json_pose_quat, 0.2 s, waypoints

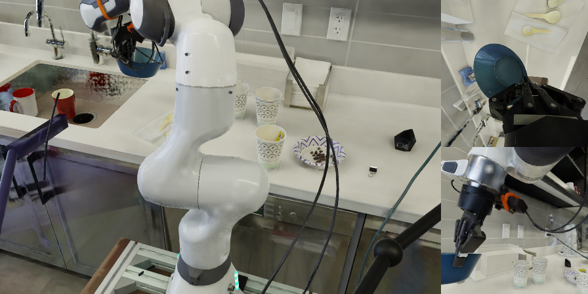R 524 463 200, 24 12 -96, -97 1 -24, 4. Camera -589 -246 790, 76 27 -58, 33 -94 -1
{"arm": {"position": [0.524, 0.463, 0.200], "rotation": [0.127, -0.704, 0.698, -0.041], "gripper": 0.004}}

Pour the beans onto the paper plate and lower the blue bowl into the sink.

{"arm": {"position": [0.527, 0.499, 0.184], "rotation": [0.114, -0.760, 0.639, -0.040], "gripper": 0.000}}
